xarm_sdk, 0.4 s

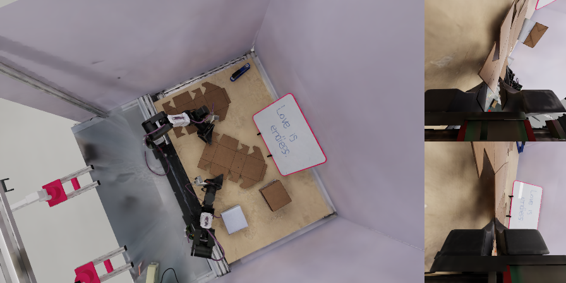R 248 -47 61, 60 70 -38, 44 11 89, 2. L 280 165 61, 28 -82 -50, 39 -38 84, 31. Camera 236 43 1490, 4 8 -100, 89 -45 0
right.set_servo_cartesian([248.4, -46.5, 61.3, 113.2, -14.0, 133.3])
right.set_gripper_position(15)
left.set_servo_cartesian([279.5, 164.7, 61.1, 120.6, 12.2, 26.3])
left.set_gripper_position(293)

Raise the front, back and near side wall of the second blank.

right.set_servo_cartesian([248.7, -46.5, 62.0, 113.1, -13.9, 133.2])
right.set_gripper_position(0)
left.set_servo_cartesian([292.9, 166.0, 66.4, 121.9, 11.5, 29.3])
left.set_gripper_position(86)
